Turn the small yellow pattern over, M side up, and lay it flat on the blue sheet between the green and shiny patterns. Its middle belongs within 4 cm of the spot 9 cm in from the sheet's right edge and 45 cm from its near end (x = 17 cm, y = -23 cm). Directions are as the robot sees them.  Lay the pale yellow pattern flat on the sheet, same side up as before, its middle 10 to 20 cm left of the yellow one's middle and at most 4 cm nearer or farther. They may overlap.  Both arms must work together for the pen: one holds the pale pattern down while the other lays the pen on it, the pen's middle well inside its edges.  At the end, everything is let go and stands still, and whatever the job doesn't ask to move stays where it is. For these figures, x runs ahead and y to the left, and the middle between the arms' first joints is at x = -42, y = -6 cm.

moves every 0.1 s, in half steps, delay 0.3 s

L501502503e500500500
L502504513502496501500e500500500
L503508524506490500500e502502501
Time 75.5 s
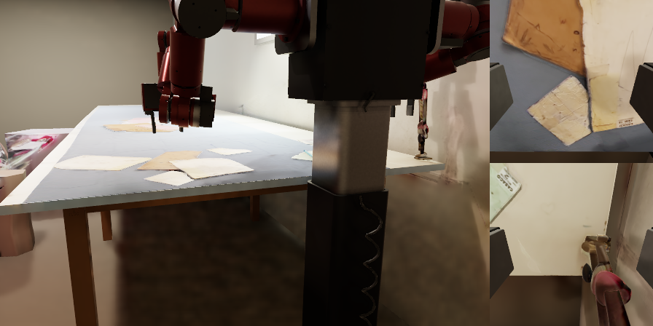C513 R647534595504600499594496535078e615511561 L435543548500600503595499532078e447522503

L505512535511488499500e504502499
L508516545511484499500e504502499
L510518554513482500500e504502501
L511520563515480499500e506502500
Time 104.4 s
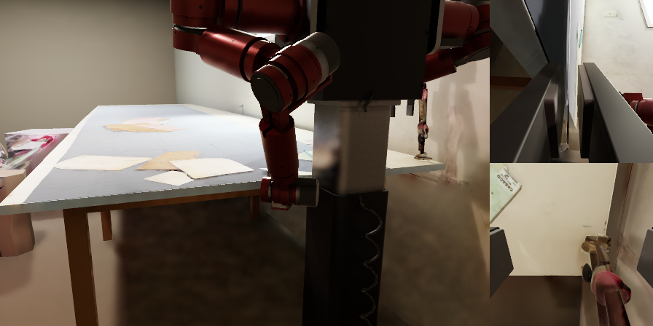C513 R647534595504600499594496535078e615511561 L532569510532511594503401510001e511505406

hold
L500488500
L500476500
L501474498
L501478498
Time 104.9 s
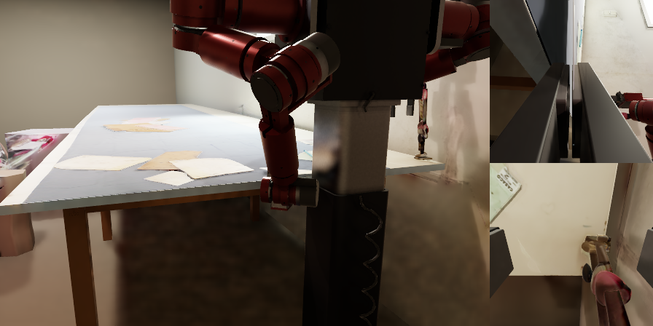C513 R647534595504600499594496535078e615511561 L532568510532511594503401510001e511504406

L501476498
L501474498
L501474498
L500478500
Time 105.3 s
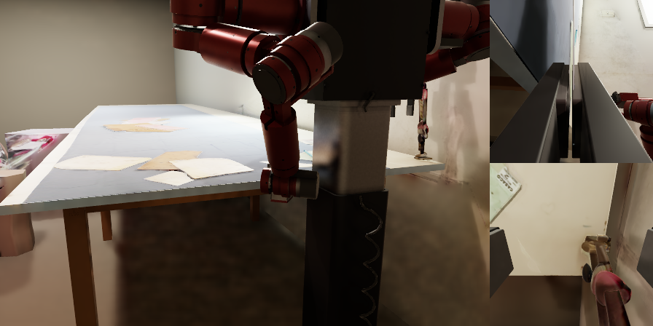C513 R647534595504600499594496535078e615511561 L532563510532511594503401510001e512501403

L500478500
L501474498
L501472498
L501478498
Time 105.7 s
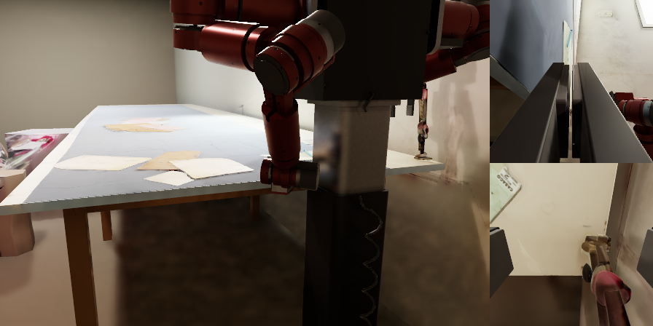C513 R647534595504600499594496535078e615511561 L532557510532511594503401510001e512497401

L501490498
hold
hold
hold
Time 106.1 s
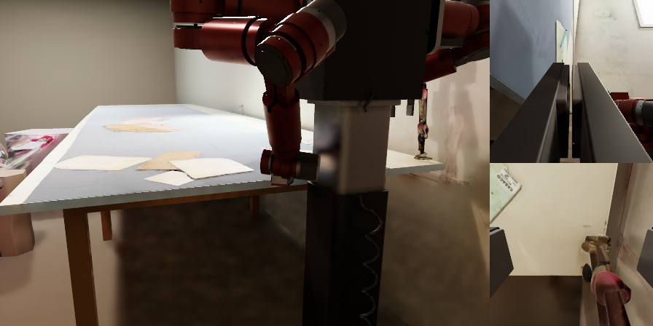C513 R647534595504600499594496535078e615511561 L532553510532511594503401510001e512494400

L500498506502500501500e497506501
L501494523509502505500e491524508
L504488546519504513500e485546518
L508480566528506518500e480566529
L510470583533508521500e474580542
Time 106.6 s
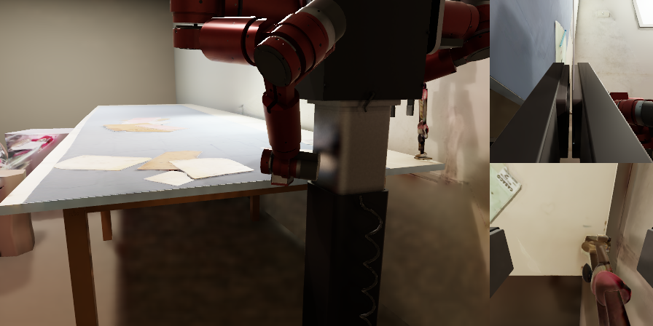C513 R647534595504600499594496535078e615511561 L532552512532509594505400507001e511498401

L513462595539508528500e465590556
L515454600544508532500e458596570
L519446603546508532500e453594584
L522440604548508535500e449590597
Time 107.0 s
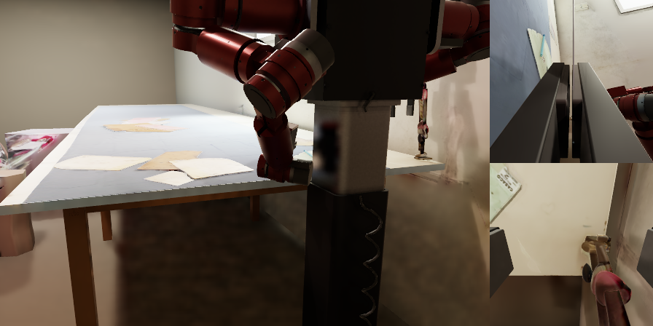C513 R647534595504600499594496535078e615511561 L534548527536494593519403487001e507510408

L524436601548508539500e443580608
L524434592550506540500e441566613
L525436584548504539500e443552616
L523440577544504538500e443538614
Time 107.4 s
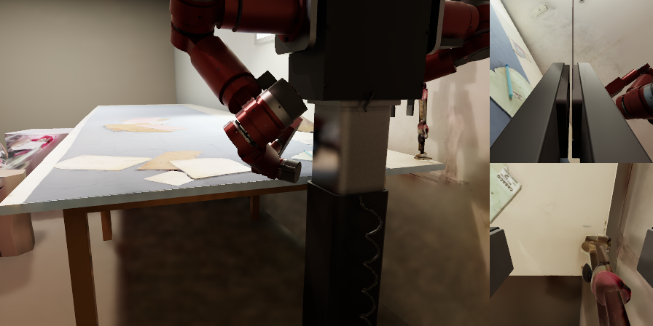C513 R647534595504600499594496535078e615511561 L539535551547472584544425450001e495531429

L520444566541502537500e448524607
L515452556535500533500e455514592
L513460544529502527500e463506578
L510472533521502520500e472500558
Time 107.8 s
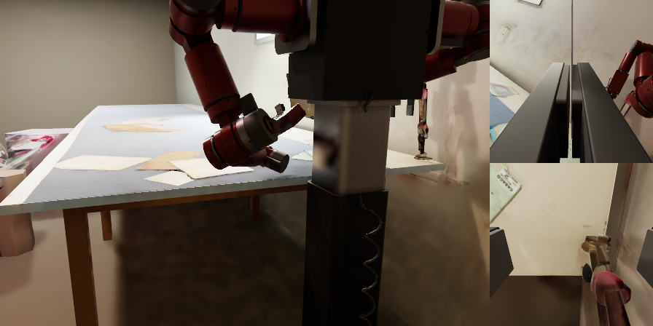C513 R647534595504600499594496535078e615511561 L544524566557462572558457431001e485540450

L504484518513500511500e485500533
L500492506505500504500e494500511
hold
hold
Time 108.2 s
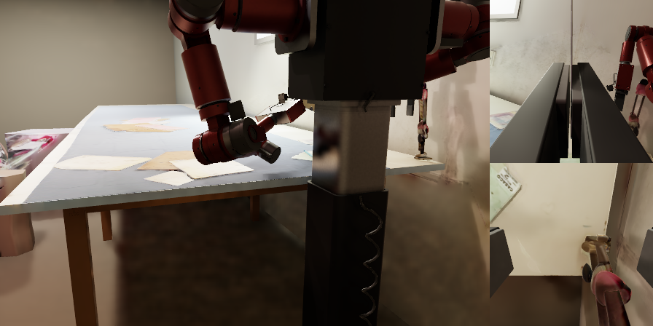C513 R647534595504600499594496535078e615511561 L547516575565459564564483425001e478541465

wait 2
L505504504501498503500e503500503
L516512516503498509500e503498518
L530522529506498519500e501496536
L541530541510496528500e499492552
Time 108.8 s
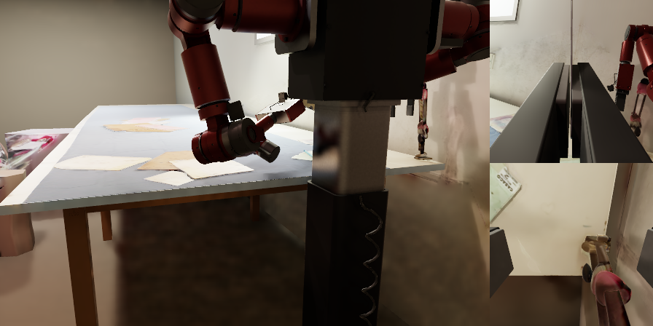C513 R647534595504600499594496535078e615511561 L547516575565460564564484425001e477541467

L551538550513496538500e499488565
L556544559518498546500e501480578
L554550566520498553500e501472587
L550554571524496561500e501466591
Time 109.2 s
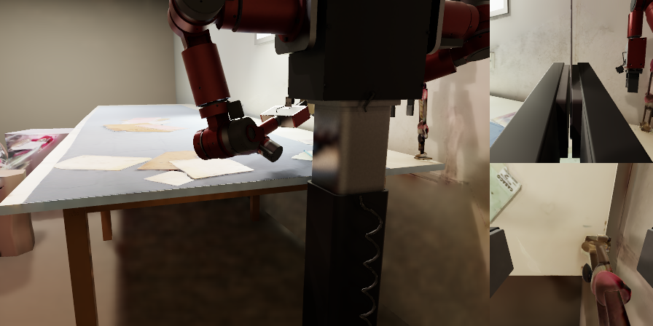C513 R647534595504600499594496535078e615511561 L556524583571471564568504426001e477539477

L544556571529498564500e503456594
L530554575530500567500e503448594
L514552578531502571500e506442590
L497548579531502571500e506436582
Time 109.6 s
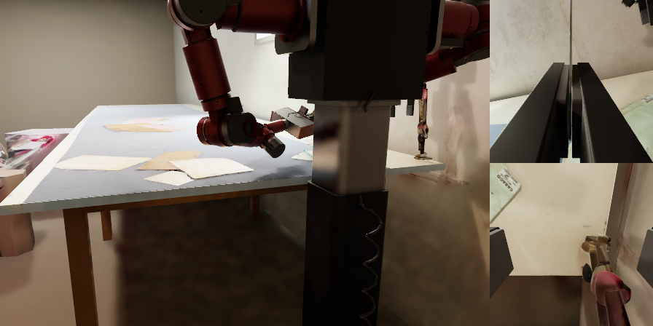C513 R647534595504600499594496535078e615511561 L566538598578495562557547433001e478532496

L481538578532502570500e507434574
L469528574530502567500e508434564
L457518572528502562500e510438554
L456510563522502554500e510442546
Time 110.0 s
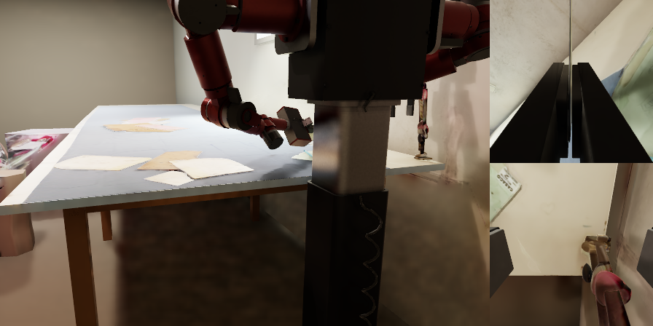C513 R647534595504600499594496535078e615511561 L566551615574523564519584448001e479519513

L457502553519502544500e510452535
L467496537513502532500e507464523
L480496523507500517500e504480514
L493496508504500506500e503494503
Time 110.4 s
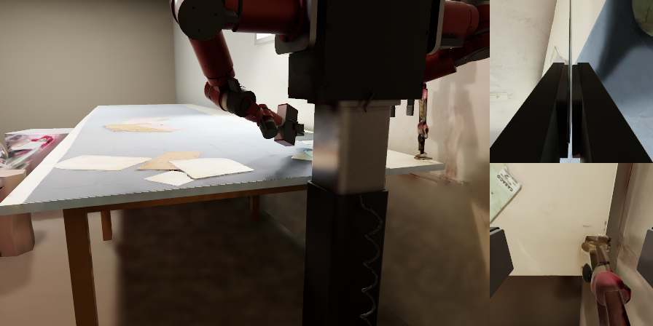C513 R647534595504600499594496535078e615511561 L556555629561540569480591464001e480508523

hold
hold
hold
hold
